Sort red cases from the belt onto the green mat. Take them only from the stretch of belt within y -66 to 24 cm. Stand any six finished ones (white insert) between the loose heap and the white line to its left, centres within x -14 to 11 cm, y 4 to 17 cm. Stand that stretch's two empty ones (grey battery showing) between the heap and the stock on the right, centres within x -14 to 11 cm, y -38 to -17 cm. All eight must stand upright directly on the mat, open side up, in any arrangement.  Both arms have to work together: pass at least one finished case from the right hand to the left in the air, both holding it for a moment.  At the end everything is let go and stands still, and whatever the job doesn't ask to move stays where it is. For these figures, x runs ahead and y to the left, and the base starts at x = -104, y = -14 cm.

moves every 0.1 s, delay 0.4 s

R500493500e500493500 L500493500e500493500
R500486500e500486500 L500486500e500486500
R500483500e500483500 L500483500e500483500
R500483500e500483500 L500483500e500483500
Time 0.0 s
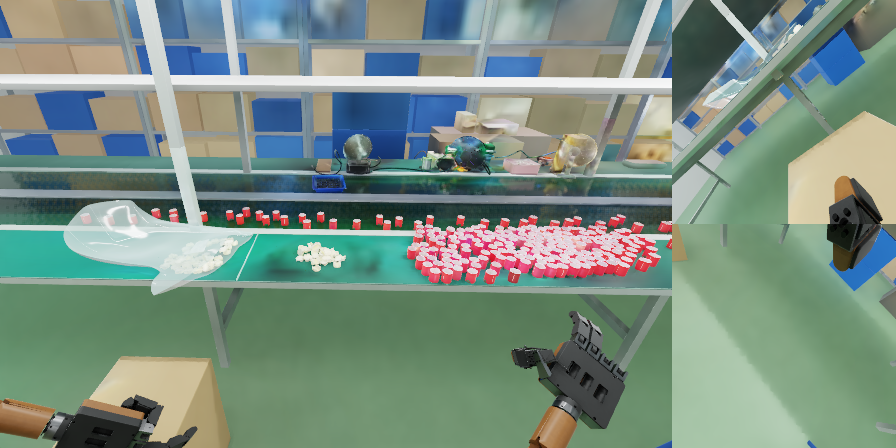C527 R632666394485570570401496484150e631636285 L379692373474537589596505527151e363640279 E500528

R500482500e500482500 L500483500e500483500
R500482500e500482500 L500482500e500482500
R500483500e500482500 L500482500e500482500
R500483500e500483500 L500483500e500483500
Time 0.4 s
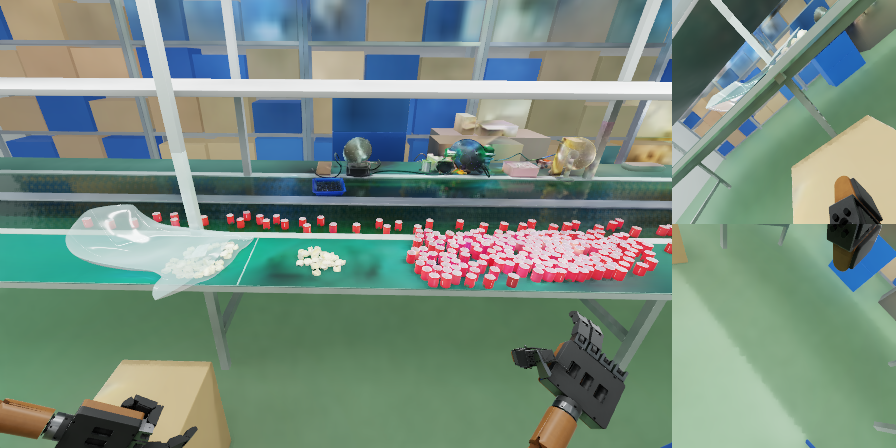C527 R631664392485570570401496483150e631635283 L378690369473537589596505527151e363639275 E500528

R500482500e500483500 L500483500e500483500
R500482500e500483500 L500482500e500483500
R500483500e500482500 L500482500e500483500
R500483500e500482500 L500483500e500482500
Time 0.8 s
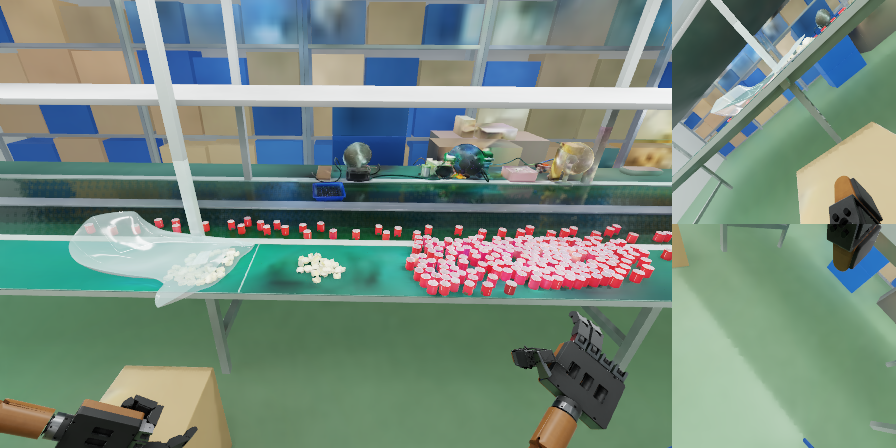C526 R632662397485570570402496483150e632633288 L379688373473537589596505528151e364637278 E500528

R500482500e500482500 L500483500e500482500
R500482501e500483500 L500482500e500483500
R500482501e500483500 L500482500e500483500
R500483500e500482500 L500483500e500483500
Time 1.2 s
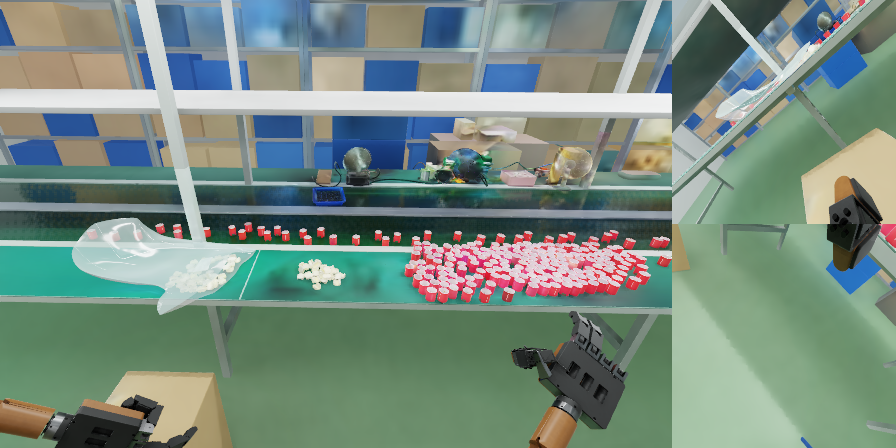C527 R632665396485570570402496483150e633636287 L379691372473537589596505528151e365640278 E500528

R500483500e500482500 L500483500e500482500
R500482500e500483500 L500483500e500482500
R500482500e500483500 L500483500e500483500
R500483500e500483500 L500482500e500483500
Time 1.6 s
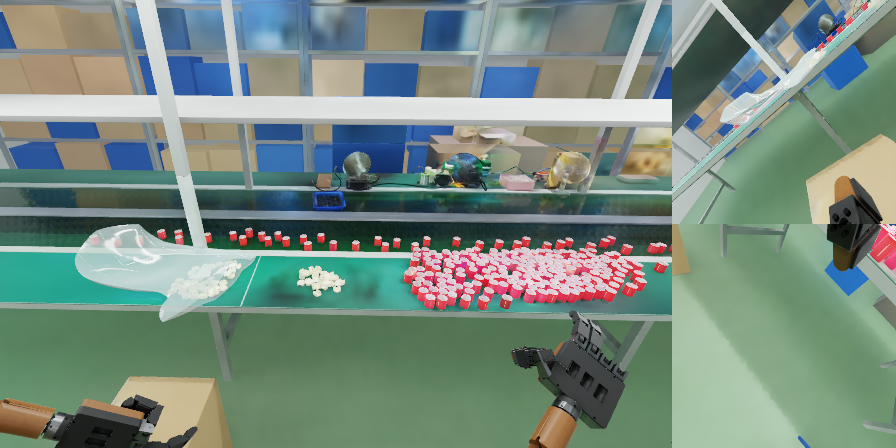C526 R630664398485570570402496483150e631635289 L377690374473537589596505528151e363639279 E500528

R500485500e500484500 L500484500e500485500
R500491500e500491500 L500492500e500491500
R500497500e500497500 L500498500e500497500
Re500499500 Le500499500
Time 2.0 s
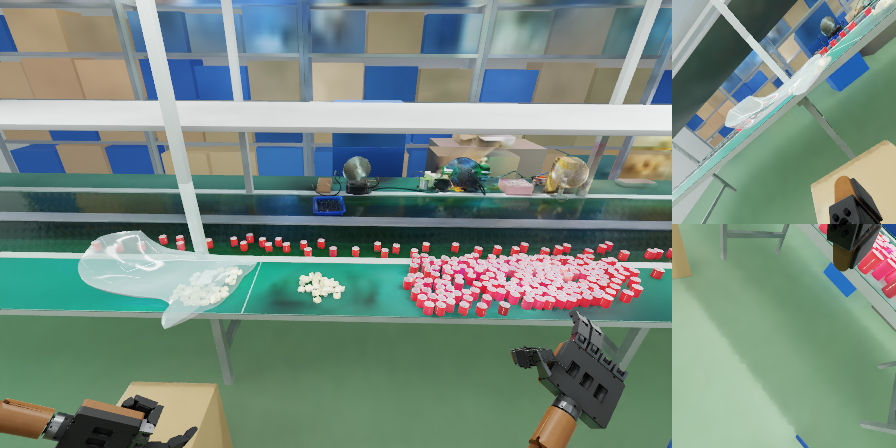C526 R632663394485570570401496483150e632634284 L380690371473537589596505527151e364639276 E500528

Re500500500 Le500499500
Re500500500 Le500499500
hold
hold
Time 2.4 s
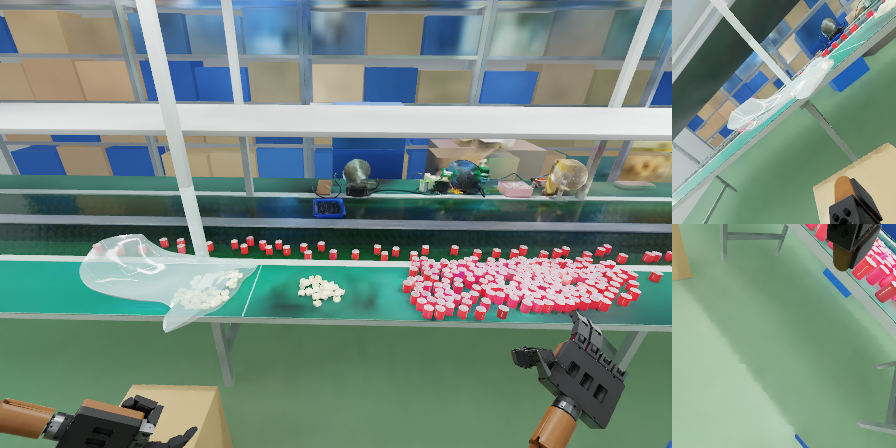C527 R632665393485570570402496483150e632635284 L379691370473537589596505527151e364640276 E500528

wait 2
R492499500497497496460 L511495498499499502460
R483498499494494493460 L522492496498498503460
R472496498492490489460 L536487495498498505460
R464495498489487485460 L547483493497498507460
R460494498488486484477 L553480493498499507476
R458494498487485483477 L556480493499499506476
R458494497487485483500 L557480492500499505500e524497495
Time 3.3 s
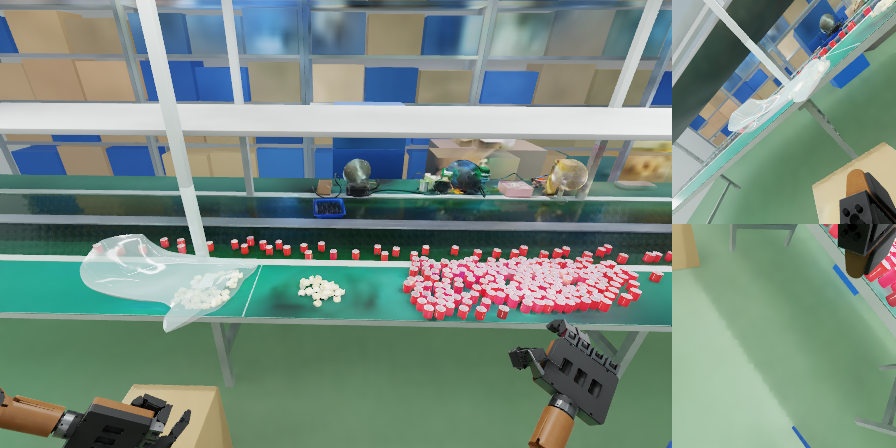C527 R626664393487576564403503477091e634635283 L386689369469539587595509529092e369640274 E500528

R457493497487485483500 L557479492500500505500e508488495
R457494498487485483500 L556480492501502504500
R457491498487485484500 L556477491503503502500
R457493498487485484500 L554483487505507503500e435470566
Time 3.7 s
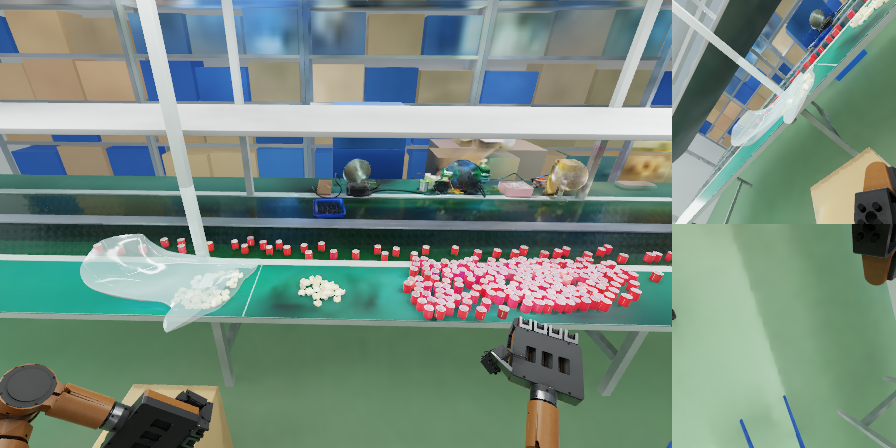C527 R608662392498590544414521453048e639634283 L409681365462538584593520532048e380640273 E500528

R457493499487485484500 L553481490507507502500
R456493498487486484500 L555479492509506499500
R455493498487486484500 L557479491510506497500
R454493498487485484500 L556480491511507496500e535506492
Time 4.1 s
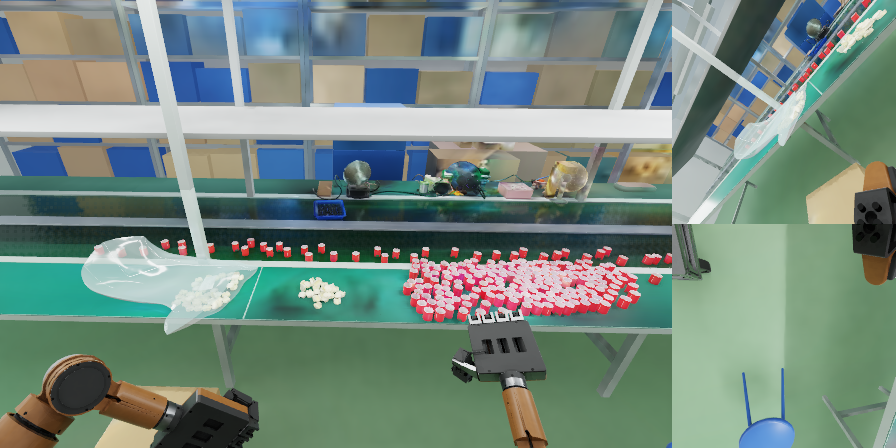C527 R590665389516595525435530430047e639636284 L434678362462536585592523532047e362638285 E500528

R455493498487485484500 L556480491511508495500
R457493498488487486500e469486528 L555481490512508494500
R460493498488488487500e471481533 L555481490514508493500
R471492501492490490500 L551483489513508493500
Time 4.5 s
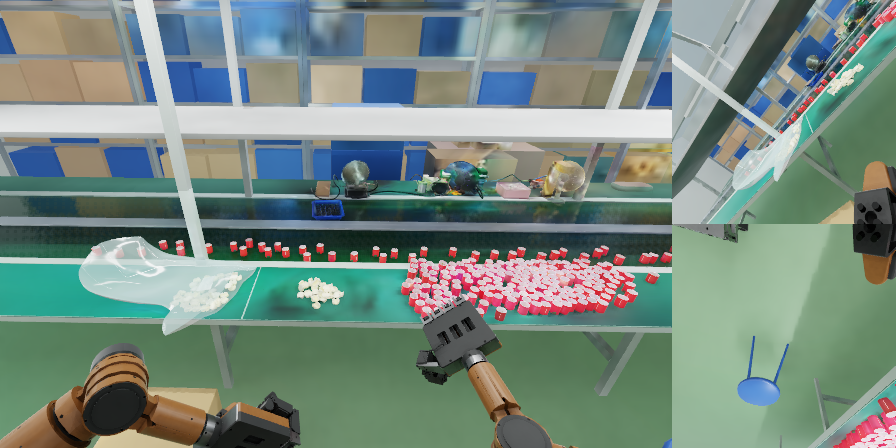C527 R571663389539591511461527412047e631635290 L458669358471523593595518526047e368635293 E500528

R479494500495493494500 L547484491513507493500
R490497500497497497500 L534489493510505495500
R497498500e505489517 L523493494506504496500
Re507490515 L511496498503502498500
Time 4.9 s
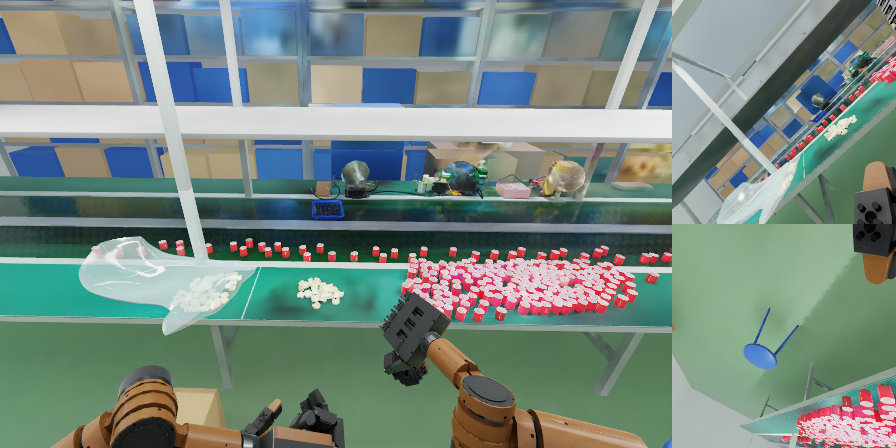C527 R553661388559581504487514402047e618629302 L485660353486503599599502514047e379637288 E500528

R501498502 L502500500
hold
hold
hold
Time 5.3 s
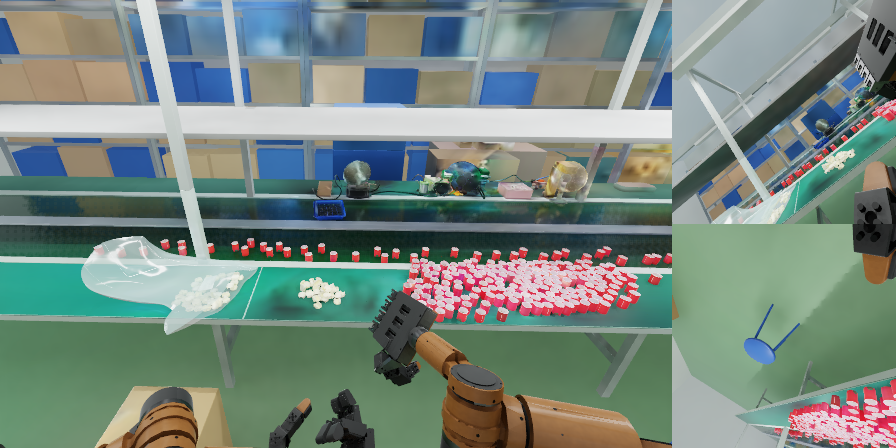C527 R550661388561579503490512401047e616626307 L496656351492492599600495508048e383637287 E500528

B505500499
B510501499
B515501499
B518502499
